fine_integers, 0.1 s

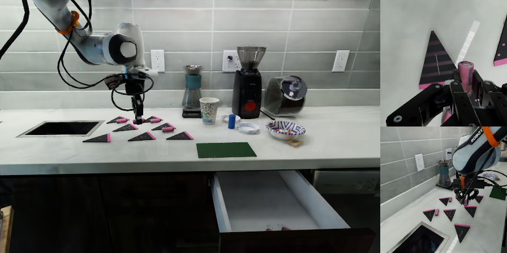R 536 324 63, -1 -1 -100, 21 98 -1, 19. Camera 261 -426 351, 53 76 -38, 82 -58 0
53587,32376,6298,-3372,-31167,109,1921

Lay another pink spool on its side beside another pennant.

51622,34720,6292,-4686,-30991,73,0
